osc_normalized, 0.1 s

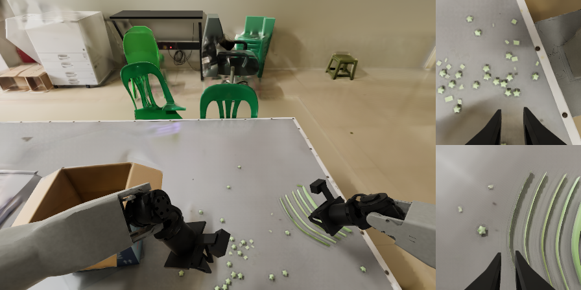R 538 -242 103, 46 33 -82, 58 -81 0, 14. L 371 77 167, -15 -52 -84, -96 28 -1, 21. Base. Camera 157 57 693, 78 0 -63, 0 -100 1

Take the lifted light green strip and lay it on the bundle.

[0.003, -0.003, 0.021, -0.001, -0.007, 0.000, 0.69, 0.000, 0.000, 0.000, 0.000, 0.000, 0.000, 0.51, 0.000, 0.000, 0.000]
